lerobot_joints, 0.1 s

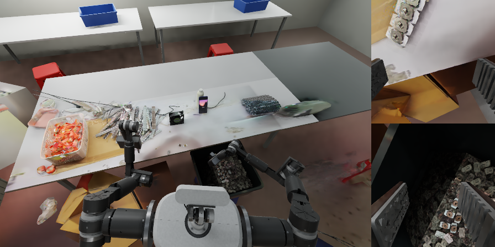R joints -39 68 26 -90 51 76 13, 521 -144 -71, 25 27 -93, 70 -72 -2, 45. L joints -125 -99 95 -109 7 146 -3, 485 429 86, -2 -1 -100, -1 -100 1, 80. Camera -119 50 1163, 63 2 -78, 5 -100 2
{"right_j1.pos": -38.5, "right_j2.pos": 67.7, "right_j3.pos": 25.6, "right_j4.pos": -89.6, "right_j5.pos": 50.9, "right_j6.pos": 75.8, "right_j7.pos": 13.3, "right_grip.pos": 56, "left_j1.pos": -124.9, "left_j2.pos": -99.3, "left_j3.pos": 94.7, "left_j4.pos": -109.2, "left_j5.pos": 7.3, "left_j6.pos": 145.6, "left_j7.pos": -3.1, "left_grip.pos": 100}

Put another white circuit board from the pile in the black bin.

{"right_j1.pos": -36.0, "right_j2.pos": 71.8, "right_j3.pos": 26.1, "right_j4.pos": -89.3, "right_j5.pos": 51.8, "right_j6.pos": 77.3, "right_j7.pos": 11.9, "right_grip.pos": 55, "left_j1.pos": -124.9, "left_j2.pos": -99.3, "left_j3.pos": 94.7, "left_j4.pos": -109.2, "left_j5.pos": 7.3, "left_j6.pos": 145.6, "left_j7.pos": -3.1, "left_grip.pos": 100}
